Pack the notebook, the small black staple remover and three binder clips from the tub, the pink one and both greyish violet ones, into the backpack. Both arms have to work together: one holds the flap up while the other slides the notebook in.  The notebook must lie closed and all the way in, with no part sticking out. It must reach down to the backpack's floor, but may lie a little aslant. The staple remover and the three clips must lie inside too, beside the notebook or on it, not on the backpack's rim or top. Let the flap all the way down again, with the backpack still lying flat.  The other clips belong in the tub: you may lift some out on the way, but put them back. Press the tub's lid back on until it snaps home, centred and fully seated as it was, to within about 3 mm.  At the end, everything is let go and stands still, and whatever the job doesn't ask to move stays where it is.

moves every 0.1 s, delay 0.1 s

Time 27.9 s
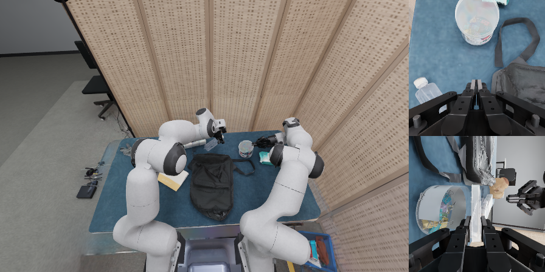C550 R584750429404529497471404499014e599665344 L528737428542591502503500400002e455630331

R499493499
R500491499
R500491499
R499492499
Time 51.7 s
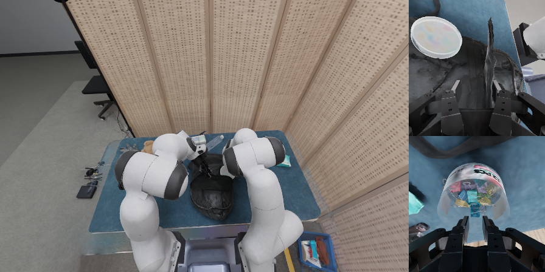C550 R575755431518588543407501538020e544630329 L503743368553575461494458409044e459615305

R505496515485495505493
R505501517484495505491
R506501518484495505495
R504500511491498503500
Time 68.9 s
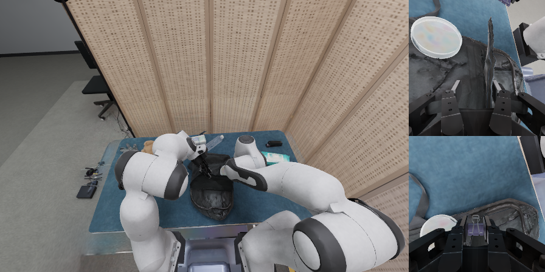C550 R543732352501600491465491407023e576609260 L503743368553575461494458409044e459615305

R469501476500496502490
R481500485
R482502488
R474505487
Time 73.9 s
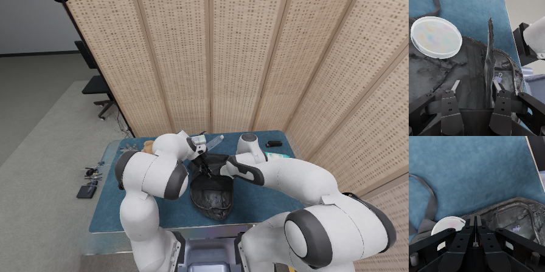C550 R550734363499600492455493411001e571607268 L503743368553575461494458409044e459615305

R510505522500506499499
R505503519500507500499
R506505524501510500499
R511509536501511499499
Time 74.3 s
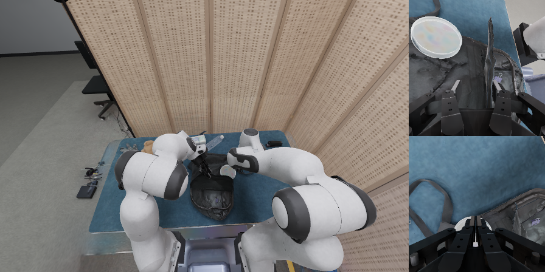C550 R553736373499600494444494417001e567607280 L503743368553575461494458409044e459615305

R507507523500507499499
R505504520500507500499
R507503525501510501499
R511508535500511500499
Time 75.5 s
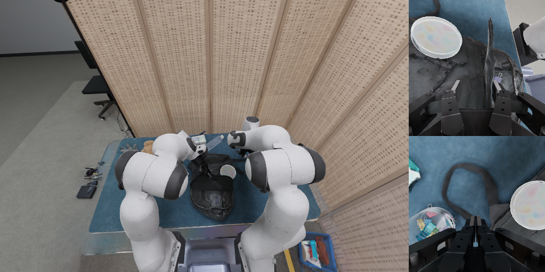C550 R562744406498600497416497446001e557615310 L503743368553575461494458409044e459615305

R506507522499506499499
R505503521500507500499
R508502525501510500499
R512507535501511499499
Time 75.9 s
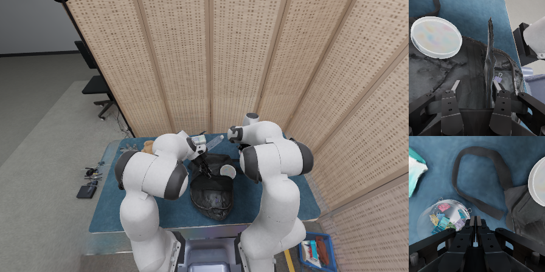C550 R566748419499600498409498459001e555621320 L503743368553575461494458409044e459615305

R506507523499507500499
R504504521500507500499
R508502526500510500499
R511506532500510499499
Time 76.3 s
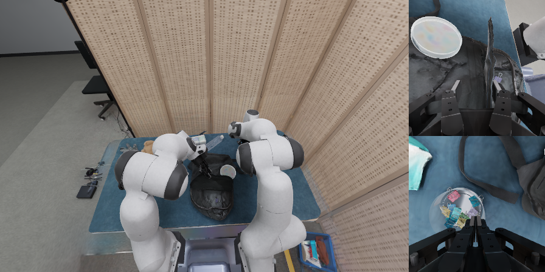C550 R569751430500600499404499471001e554627328 L503743368553575461494458409044e459615305

R506506522500506500499
R503502517500505500499
R504500515500506500499
R506502518500506500499
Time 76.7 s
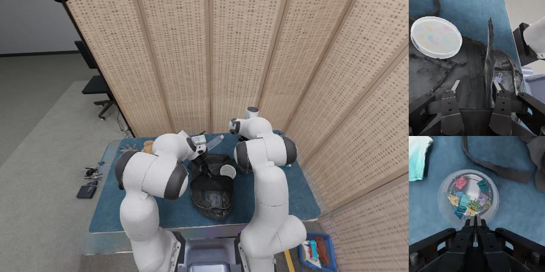C550 R571753436500600499402499479001e554633334 L503743368553575461494458409044e459615305

R504503514500504500499
R502500510500503500499
R501499508500503500499
R502500507500503500499
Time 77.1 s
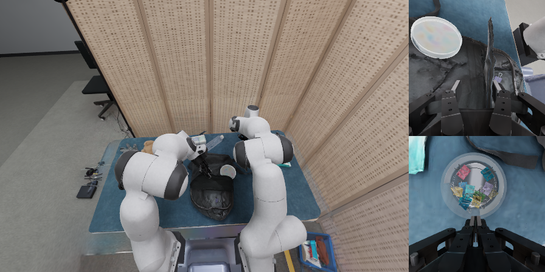C550 R572754441500600500401500484001e554636337 L503743368553575461494458409044e459615305

R502500507
R502499507500502500499
R502499507500502500499
R501499504
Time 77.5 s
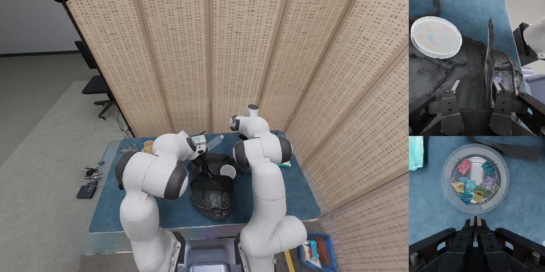C550 R573755444500600500401500487001e554638339 L503743368553575461494458409044e459615305

R500499502
R499498501
R499498501
R499498500
R499498500
hold
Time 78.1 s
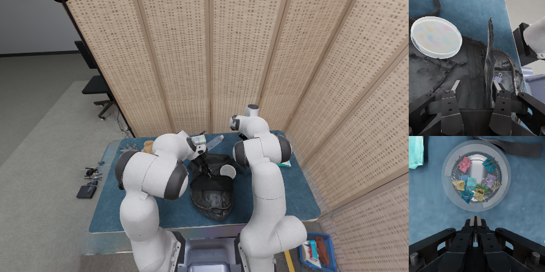C550 R573755444500600500401500488001e554639340 L503743368553575461494458409044e459615305

hold
hold
hold
R500499496501493500499
R499499492502485501499
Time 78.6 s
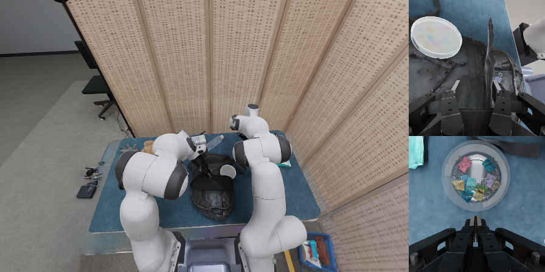C550 R572755444500600500402500480001e555638339 L503743368553575461494458409044e459615305

R499500489502483502499
R499501489502483502499
R500501491503483502499
R499500490503483502499
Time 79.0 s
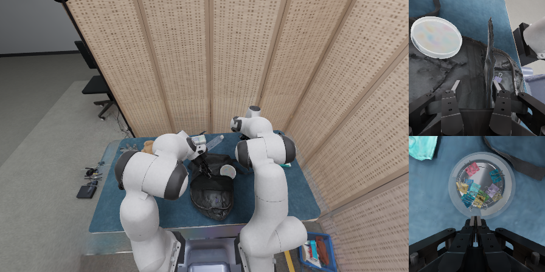C550 R572755440497600502409498458001e557635336 L503743368553575461494458409044e459615305

R499500489503482502499
R499500490503482502499
R498500490503483502499
R498500490503483502499
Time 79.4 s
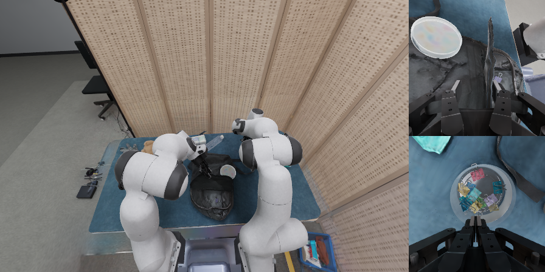C550 R572755435493600504424497435001e560631333 L503743368553575461494458409044e459615305

R498499491503483502499
R499500490503483502499
R499500490503482502499
R498500490503483502499
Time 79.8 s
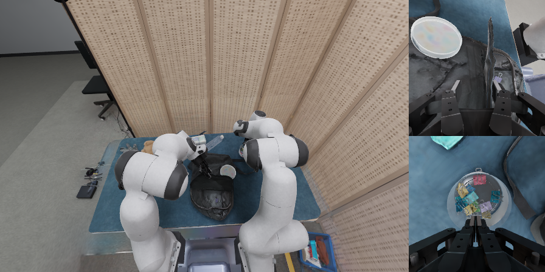C550 R572755431489599505444498417001e563629331 L503743368553575461494458409044e459615305

R498501491503483502499
R497503491503482502499
R497513493502486502499
R496519496501491502499
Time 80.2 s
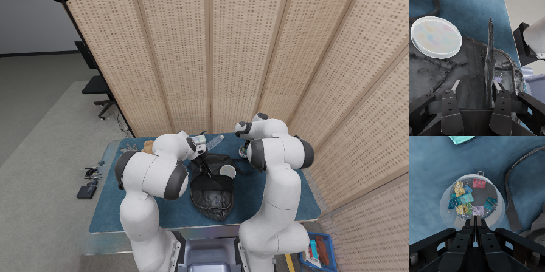C550 R571756427485599505465499406001e565628329 L503743368553575461494458409044e459615305

R497516500501495501499
R497513502
R497510503
R497513502
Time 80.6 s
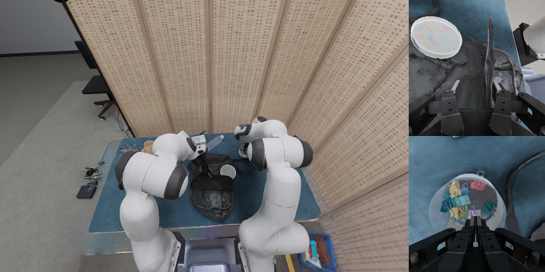C550 R569763427484599504469499405001e566630332 L503743368553575461494458409044e459615305

R498512503
R499507502
R499506502
R499507502
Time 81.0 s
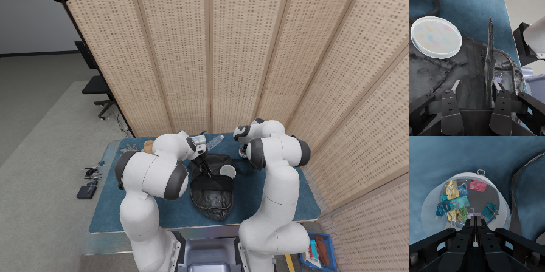C550 R569766427484599504469499405001e566632334 L503743368553575461494458409044e459615305

R498508502
R498507503
R499504502
R500502502
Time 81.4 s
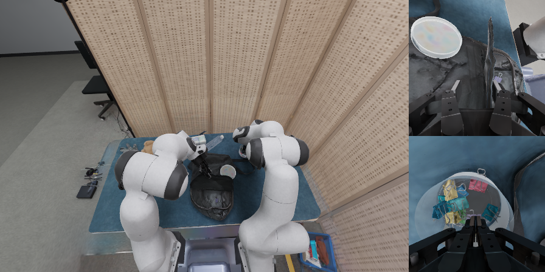C550 R569769427484599504469499405001e566633335 L503743368553575461494458409044e459615305

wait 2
R499501502
R498501502
R498503502
R499503501
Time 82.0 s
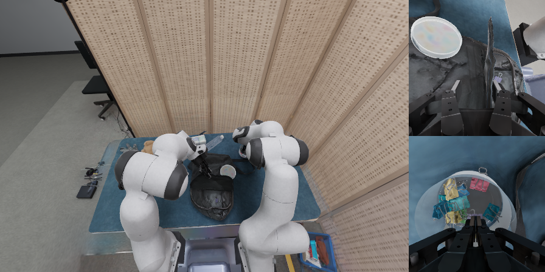C550 R568770428484599505469499405001e566634335 L503743368553575461494458409044e459615305

R500503501
R500503501
R500503501
R500503501
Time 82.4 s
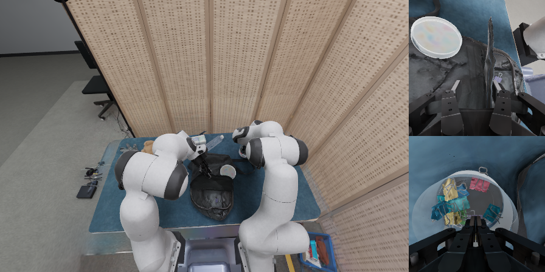C550 R568771428484599505469499405001e566634336 L503743368553575461494458409044e459615305

R500503501
R500504501
R500505501
R500506501
R500500500
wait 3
R500501500
R500502501
R501502500499500495499
R502501499497500490499
R503501498495501486499
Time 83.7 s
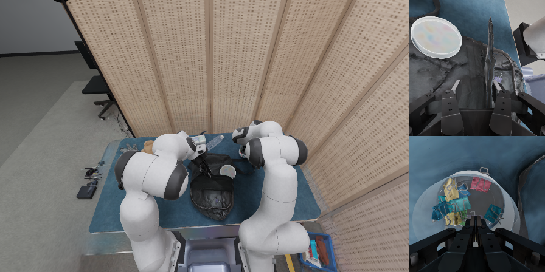C550 R568771428490599504470500405001e564635336 L503743368553575461494458409044e459615305

R504501497494502487499
R507501497494505488499
R509502496495507489499
R509502495496507492499
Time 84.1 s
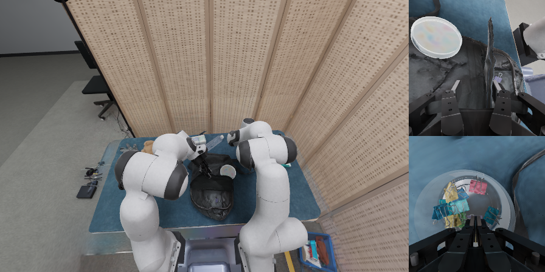C550 R570770427507600497463500407001e556635337 L503743368553575461494458409044e459615305

R508502494497508495499
R507502495498505498499
R504503498
R501503499
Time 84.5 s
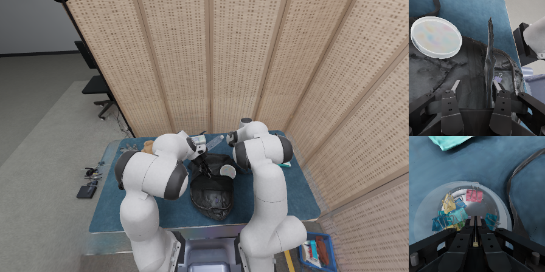C550 R572770426511599495457500410001e554635336 L503743368553575461494458409044e459615305

R501502499
R501497499
R501492499
R500488500500491501499
R499486500500484503499
R500492499500483504499
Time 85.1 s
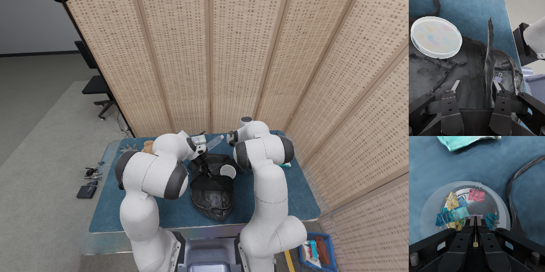C550 R571766426509599496469499405001e555634335 L503743368553575461494458409044e459615305

R502497500500483504499
R501499501500483504514
R499498500500483504500
R500498500500483504500
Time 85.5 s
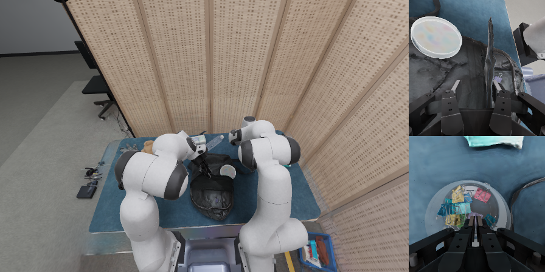C550 R572766426505600497495497400013e559633334 L503743368553575461494458409044e459615305

R501499500500483504493
R501499500500483504493
R501498501500483504500
R500498501500483505500
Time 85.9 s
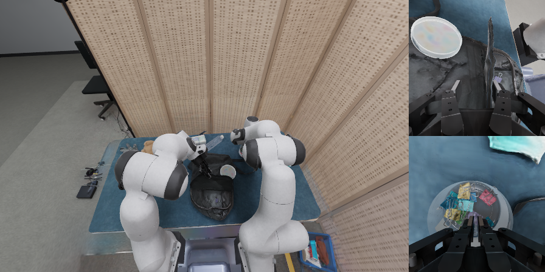C550 R572766426500600498522498402009e563632334 L503743368553575461494458409044e459615305

R500499500499483505500
R501499500499483504505
R501499501500483504505
R500500501500482504506
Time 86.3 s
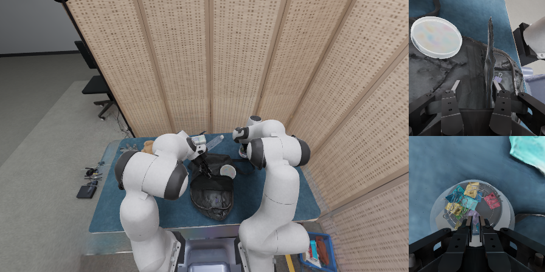C550 R572765426494600496550500413014e568633334 L503743368553575461494458409044e459615305

R501500501500483504500
R501500501499483504500
R501500501499483504500
R502500501499483504500
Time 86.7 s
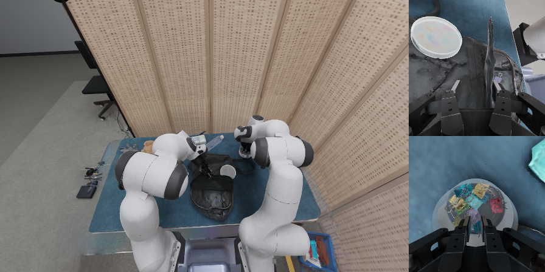C550 R572766426490599494568502427016e571633335 L503743368553575461494458409044e459615305

R502500501500483504500
R501500500500483504507
R501500501500483504507
R501501501499483504506
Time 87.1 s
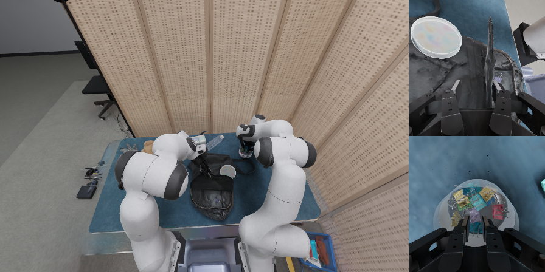C550 R573766426486599491585507447023e575635336 L503743368553575461494458409044e459615305

R501503501499483504500
R500505500499491502500
R499506500
R499506499
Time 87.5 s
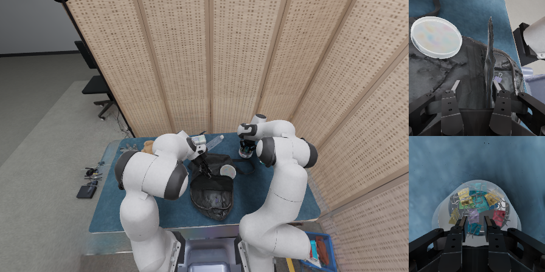C550 R573768426484598488591510460025e577637337 L503743368553575461494458409044e459615305

R499506500
R500504500
hold
hold
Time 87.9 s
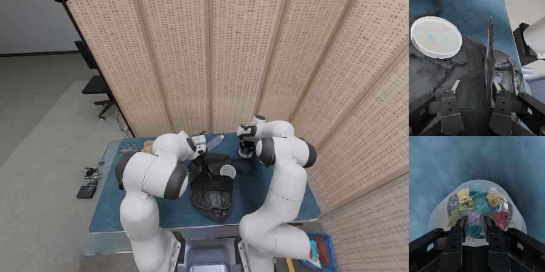C550 R572770426484598488591510460025e577638338 L503743368553575461494458409044e459615305

hold
hold
hold
R500502499501502502500
R499504499501504504500
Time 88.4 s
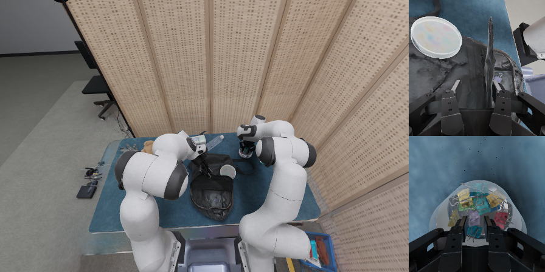C550 R572770426483598488590511458025e577638338 L503743368553575461494458409044e459615305

R498506499501503503500
R498506500
R497506501
R498505501
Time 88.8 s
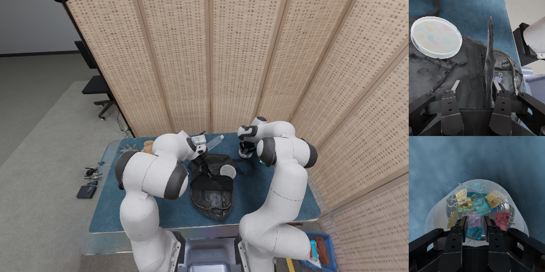C550 R572772426481598489589512457025e578639338 L503743368553575461494458409044e459615305

R500504500
hold
hold
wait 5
R500502501501500500475
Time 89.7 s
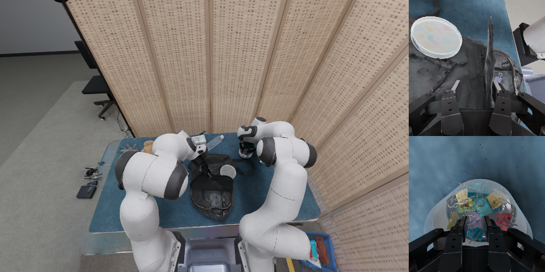C550 R572772426481598489589512457025e578639338 L503743368553575461494458409044e459615305

R500502501501500500475
R500502500500500500479
R499502499500500501484
R499502499500499501484
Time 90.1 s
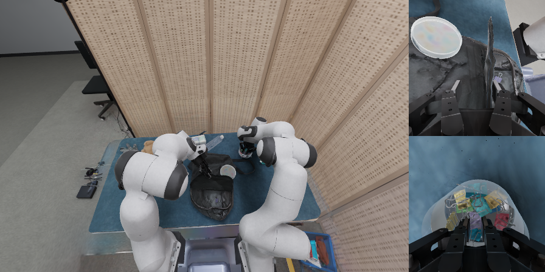C550 R572772426481598490589513457016e578639338 L503743368553575461494458409044e459615305

R499502499500500501484
hold
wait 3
R501491500
R503480501
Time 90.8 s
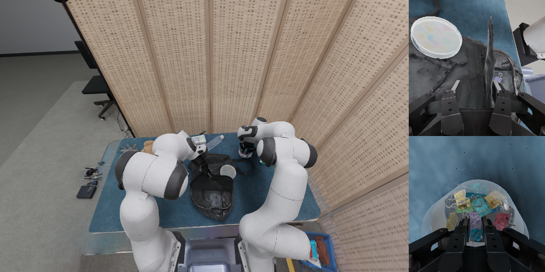C550 R572772426481598490589513457016e578638337 L503743368553575461494458409044e459615305

R505466502
R505460502
R503459502
R502458501
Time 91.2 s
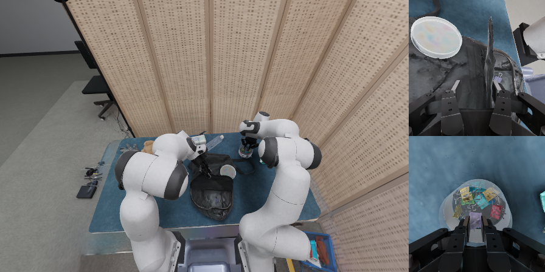C550 R574757428481598490589513457016e577633333 L503743368553575461494458409044e459615305

R500474500
R499491499
R499505499
hold
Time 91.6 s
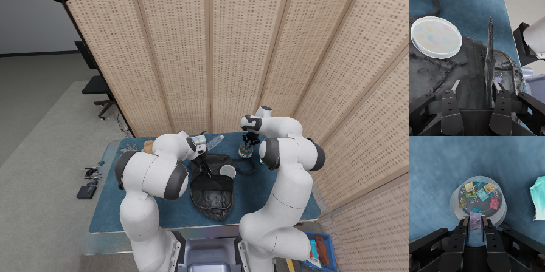C550 R574752428481598489589513457016e577630330 L503743368553575461494458409044e459615305

R500496501
R500496500
hold
hold
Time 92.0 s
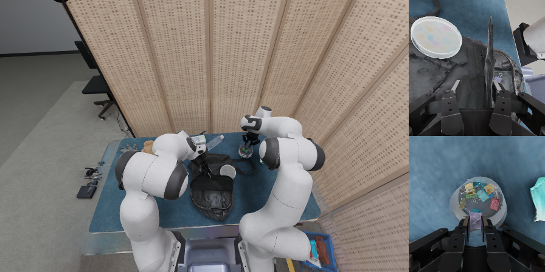C550 R574751428481598490589513457016e577629329 L503743368553575461494458409044e459615305

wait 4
R495496487499505498490
R489493473499511497490
R488491470500511496490
R489492471500511496490
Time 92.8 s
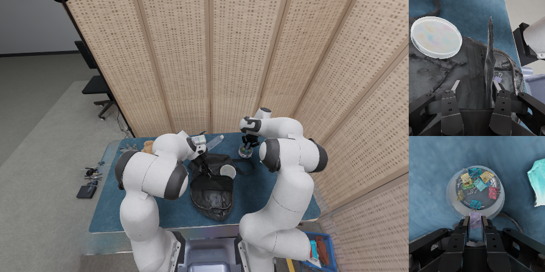C550 R570748418483598491583509445016e574624323 L503743368553575461494458409044e459615305

R490494472499513497490
R490495473499511497490
R489493472499511497490
R489492472499513496490
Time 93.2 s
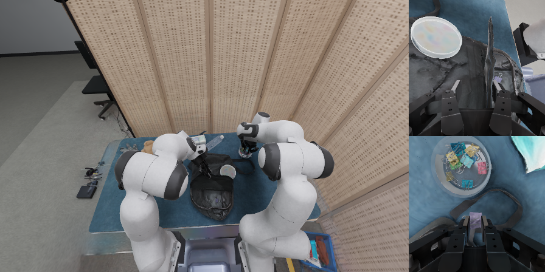C550 R567745408485598491573505432016e570617314 L503743368553575461494458409044e459615305

R490493473500511497490
R489493472500511497490
R489493471499513497490
R490493474499511496490
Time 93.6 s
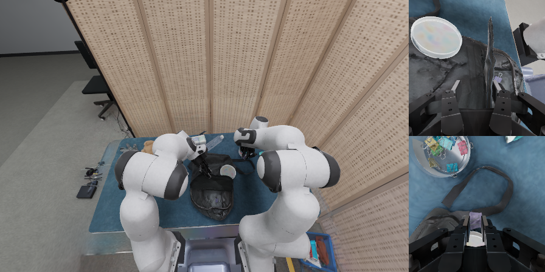C550 R563742395488599492560501420016e565612303 L503743368553575461494458409044e459615305

R489492473500511496490
R489493471500512496490
R490494472500510497490
R489492473500511497490
